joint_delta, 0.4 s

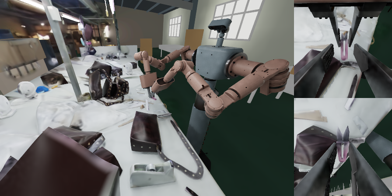R joints -22 100 70 -51 33 116 101, 494 -63 201, -10 24 -97, -94 -35 0, 25. L joints -148 -91 156 -97 -49 77 -13, 483 -26 237, 21 -58 -79, -94 -35 0, 43. Camera 769 747 652, -24 -84 -48, -96 28 -1

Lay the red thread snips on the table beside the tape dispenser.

R564504522548501521494475 L500500500500500500500499
